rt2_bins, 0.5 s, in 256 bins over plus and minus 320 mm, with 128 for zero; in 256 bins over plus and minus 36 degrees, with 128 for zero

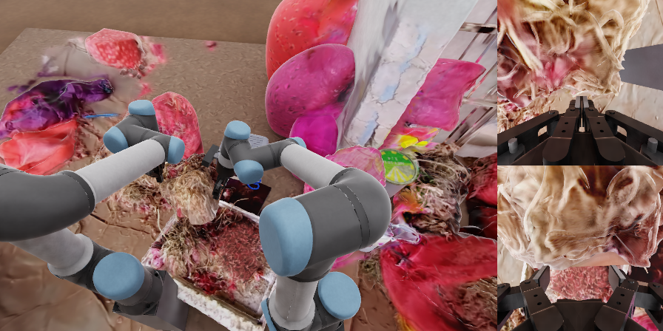R 351 75 702, -19 22 -96, 94 -23 -24, 70. L 373 305 714, -30 -6 -95, -95 11 29, 1. Camera -171 -45 1630, 57 2 -82, 8 -100 3

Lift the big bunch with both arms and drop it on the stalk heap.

0 132 136 125 128 127 126 44 133 136 125 128 128 125 255
